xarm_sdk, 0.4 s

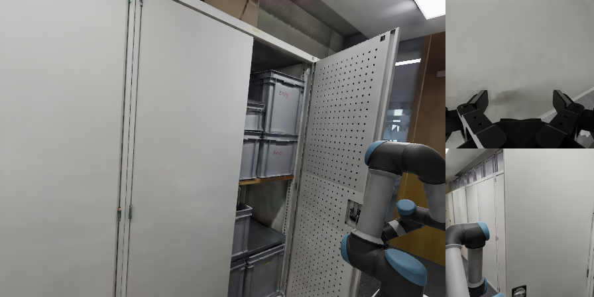R 243 -333 105, 62 50 -60, -47 -37 -80, 85. Camera -177 979 644, 80 -59 -9, -59 -81 9
arm.set_servo_cartesian([242.6, -332.9, 105.3, -127.2, 0.3, -51.3])
arm.set_gripper_position(849)

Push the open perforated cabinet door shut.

arm.set_servo_cartesian([253.9, -306.6, 106.3, -128.2, 0.0, -50.8])
